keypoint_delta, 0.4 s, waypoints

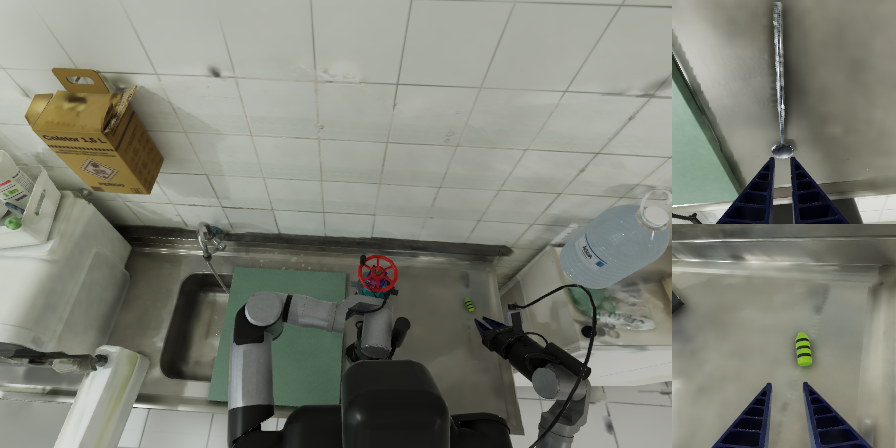R 420 1105 277, -33 60 73, 94 20 26, 28. L 70 1124 140, -4 99 -17, 98 1 -18, 16. Camera 1170, -1 88 48, 100 1 0

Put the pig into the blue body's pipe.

R494530524517519497527499504 L500500500505500499496500501
